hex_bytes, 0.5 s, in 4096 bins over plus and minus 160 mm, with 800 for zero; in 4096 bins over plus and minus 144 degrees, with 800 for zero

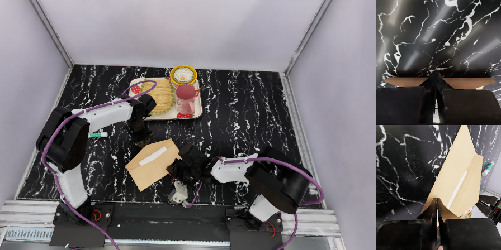R -55 851 304, -72 69 0, -68 -71 16, 0. L -161 841 405, -5 100 3, 82 2 57, 0. Camera 870, 2 86 52, 100 -2 0

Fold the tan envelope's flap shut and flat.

800800800800800800FFF56F804863801802805FFF
